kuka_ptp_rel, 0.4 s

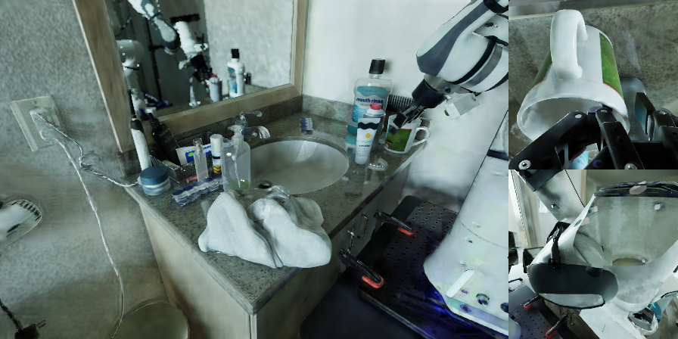R joints -1 -23 -60 -163 0 170 -56, 283 -343 85, 45 -10 -89, 17 99 -3, 30. Camera 65 528 396, 61 -62 -50, -72 -69 -2

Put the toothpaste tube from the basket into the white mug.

PTP_REL {A1 -0.25, A2 0.21, A3 0.41, A4 0.21, A5 0.00, A6 -0.34, A7 0.08}
GRIP(47.7)
